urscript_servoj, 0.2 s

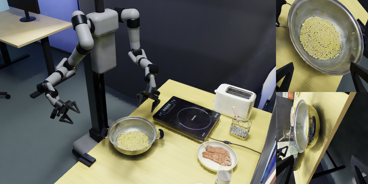R joints 42 13 71 -114 71 82 -30, 252 -429 137, 84 26 -48, -37 -39 -85, 89. L joints 0 4 -25 -103 14 60 -22, 508 -100 152, 29 -73 -62, -62 -64 46, 89. Torso joints 720. Base. Camera 1308 -1028 1107, -56 60 -56, 73 68 0
servoj([0.7251, 0.2297, 1.2465, -1.9963, 1.2351, 1.4244, -0.5209]) # right
rq_move(2) # right
servoj([0.0053, 0.0704, -0.4439, -1.8047, 0.2530, 1.0514, -0.3836]) # left
rq_move(2) # left
set_torso([0.720])
set_base([0.000, 0.000, 0.0000])

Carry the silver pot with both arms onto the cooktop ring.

rq_move(3) # left
set_base([0.009, 0.004, -0.0042])
